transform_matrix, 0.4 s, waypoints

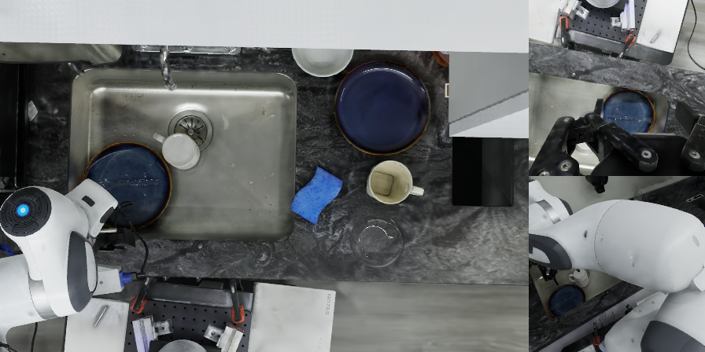R 295 145 400, -22 -5 -98, -22 98 0, 87. Camera 415 -148 1509, 4 0 -100, 11 -99 0
matrix: -0.952 -0.218 -0.216 0.295 -0.213 0.976 -0.046 0.145 0.221 0.002 -0.975 0.400; gripper: 0.087

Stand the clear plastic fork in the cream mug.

matrix: -0.972 -0.039 -0.232 0.312 -0.051 0.998 0.046 0.145 0.230 0.057 -0.972 0.368; gripper: 0.063
